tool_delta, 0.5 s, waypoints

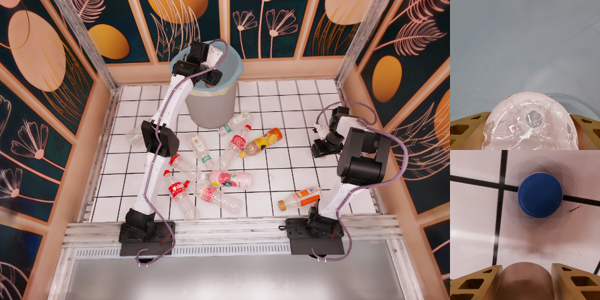R 381 919 492, -1 100 7, 98 -1 21, 35. L -79 745 792, 24 68 70, 84 21 -49, 55. Camera 952, -2 87 49, 100 3 0

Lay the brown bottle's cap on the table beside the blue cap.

R480495514502491502465 L484510519496495500460
